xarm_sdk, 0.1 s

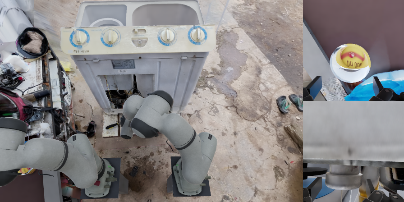R 511 63 196, 96 -12 -25, 13 99 0, 78. L 32 790 235, 6 -3 -100, 19 98 -2, 88. Camera -175 -41 1361, 49 -1 -87, -2 -100 0
right.set_servo_cartesian([510.9, 63.0, 195.8, -179.7, 75.8, 173.0])
right.set_gripper_position(751)
left.set_servo_cartesian([32.2, 789.9, 235.4, -179.1, 3.6, 168.9])
left.set_gripper_position(850)

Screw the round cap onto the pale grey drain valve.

right.set_servo_cartesian([483.2, 65.2, 209.7, -179.8, 75.8, 173.4])
right.set_gripper_position(848)
left.set_servo_cartesian([32.3, 789.7, 235.6, -179.1, 3.6, 168.9])
left.set_gripper_position(847)
